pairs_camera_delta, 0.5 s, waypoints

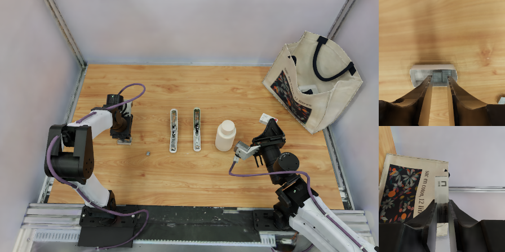R 270 -6 854, -20 -84 50, 0 -51 -86, 15. L -265 48 1063, 4 19 98, 100 6 -5, 19. Camera 970, -1 -50 -86

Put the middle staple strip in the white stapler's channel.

R: position x=+0 y=+0 z=+1 rotation rx=+0.1 ry=+0.3 rz=+0.4 grip=-3 | L: position x=-2 y=+3 z=+7 rotation rx=-0.5 ry=-1.0 rz=-0.4 grip=-1
